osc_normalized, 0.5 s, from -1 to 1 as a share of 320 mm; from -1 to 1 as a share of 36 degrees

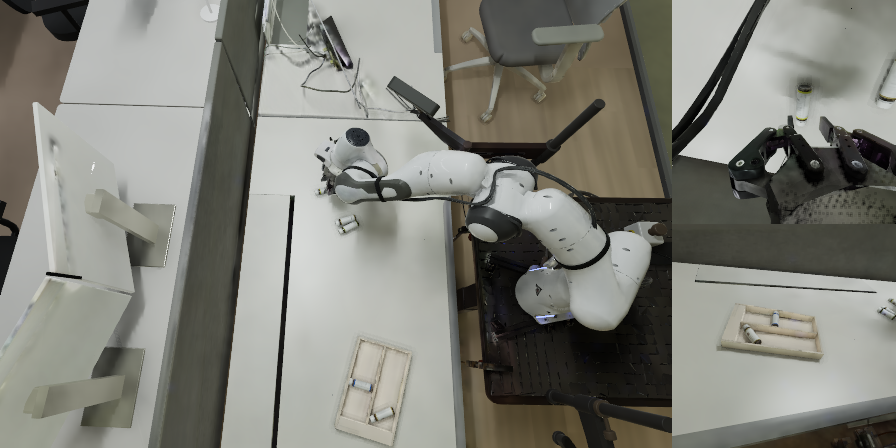R 693 -397 64, 28 2 -96, -24 97 -5, 44. Camera 649 151 1325, 0 -30 -95, -100 -1 0

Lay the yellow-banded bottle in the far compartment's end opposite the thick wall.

[0.001, 0.002, -0.001, 0.000, 0.000, 0.000, 0.01]
